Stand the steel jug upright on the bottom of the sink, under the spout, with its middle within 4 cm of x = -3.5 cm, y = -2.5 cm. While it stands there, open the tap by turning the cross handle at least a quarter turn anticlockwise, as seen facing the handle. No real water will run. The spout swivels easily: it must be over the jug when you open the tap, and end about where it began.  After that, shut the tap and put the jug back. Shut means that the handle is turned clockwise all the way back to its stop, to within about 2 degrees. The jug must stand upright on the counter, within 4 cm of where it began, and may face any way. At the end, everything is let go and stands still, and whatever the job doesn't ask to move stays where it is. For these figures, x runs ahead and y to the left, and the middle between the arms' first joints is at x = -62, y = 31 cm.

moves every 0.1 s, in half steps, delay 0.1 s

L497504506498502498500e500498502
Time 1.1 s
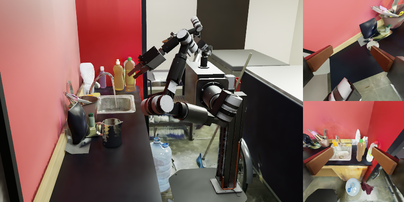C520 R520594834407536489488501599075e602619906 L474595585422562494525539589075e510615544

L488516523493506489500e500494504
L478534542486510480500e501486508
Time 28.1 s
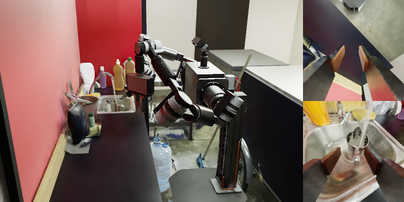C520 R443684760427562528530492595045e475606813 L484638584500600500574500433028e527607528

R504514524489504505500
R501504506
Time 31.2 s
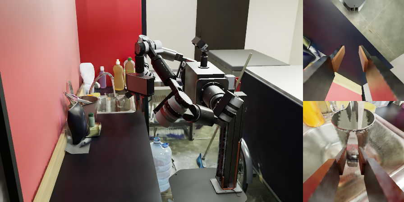C520 R441689764426562525532500595019e475607818 L484638584500600500574500433028e527607528

R530418443500470500490
R533418437500470502490
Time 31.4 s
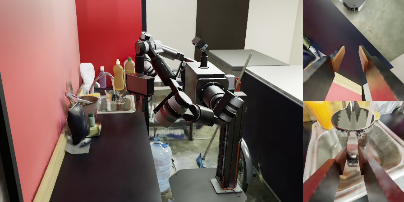C520 R444678756423562515519500598019e478600819 L484638584500600500574500433028e527607528

R530430425500468502490e531444493
R527442416500466500490e527452489
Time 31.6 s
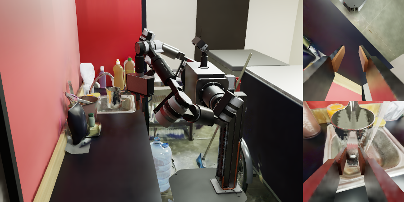C520 R447671751422562508511500599019e480596819 L484638584500600500574500433028e527607528

R522462406500468500490
R514482399500470502490
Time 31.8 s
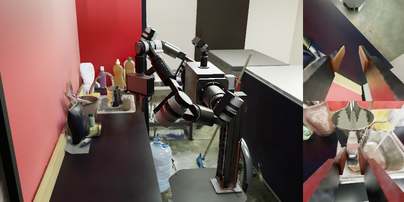C520 R451664739422562496494500600019e483590817 L484638584500600500574500433028e527607528

R513492393500468500490
R511496393500470500490
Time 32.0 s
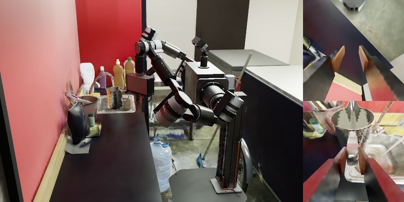C520 R452663727423562486482500598019e483590813 L484638584500600500574500433028e527607528

R511498395500470500490
R513498393500468500490
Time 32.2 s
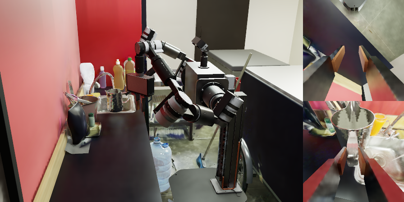C520 R453662715425562477471500596019e482592809 L484638584500600500574500433028e527607528

R513496395500470500490
R511496395500470500490
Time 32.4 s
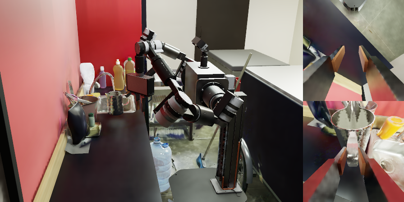C520 R454662707427562470462500592019e482593806 L484638584500600500574500433028e527607528

R511498393500470500490
R511498393500470500490
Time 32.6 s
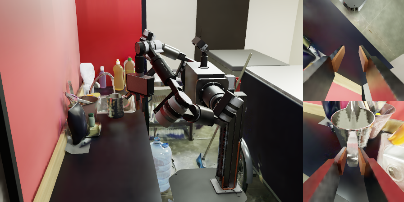C520 R456661692432562460449500586019e481596800 L484638584500600500574500433028e527607528

R509498392500470500490
R505500394500470498490
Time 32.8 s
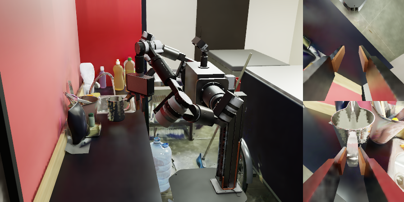C520 R457661680437562452439500579019e480599795 L484638584500600500574500433028e527607528

R497502395500468498490
R491504394498468500490
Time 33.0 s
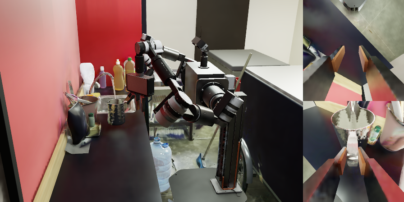C520 R457661671442562447432500573019e480602792 L484638584500600500574500433028e527607528

R484506398500468500490
R478508397500468498490
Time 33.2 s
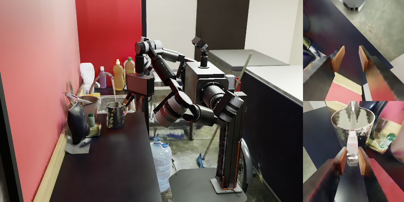C520 R456661659450561439423500564019e479607788 L484638584500600500574500433028e527607528

R472510399498468498490
R468510398500466498490
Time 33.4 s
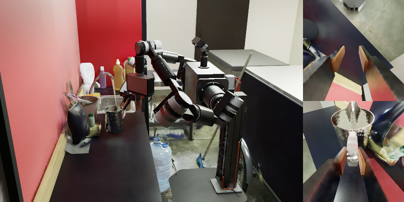C520 R453661645460562432414500550019e479615780 L484638584500600500574500433028e527607528

R471516407500470498490
R475520413498472498490
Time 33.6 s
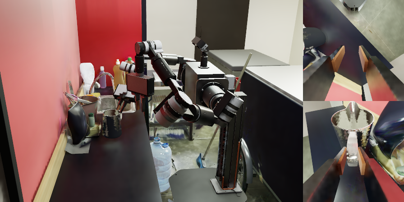C520 R449662635469562428408499539019e480623772 L484638584500600500574500433028e527607528

R487532448498484498490
R500544482
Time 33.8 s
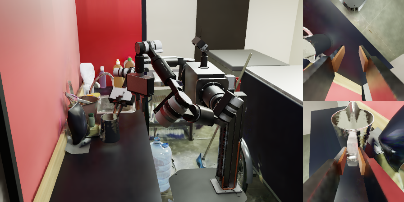C520 R446665627476562425405499530019e482630765 L484638584500600500574500433028e527607528

R500532496
R502518498
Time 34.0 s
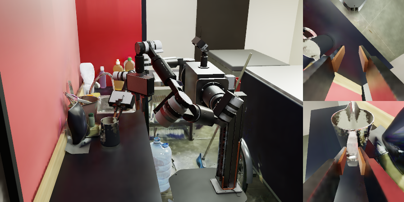C520 R446669626477561425405500530019e483633764 L484638584500600500574500433028e527607528

R500508500500500500527
R500504500500500500527
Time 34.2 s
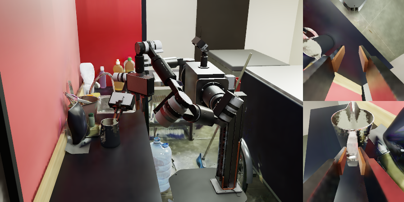C520 R446670625477561425405500530019e483633764 L484638584500600500574500433028e527607528

R500502500500500500515
hold
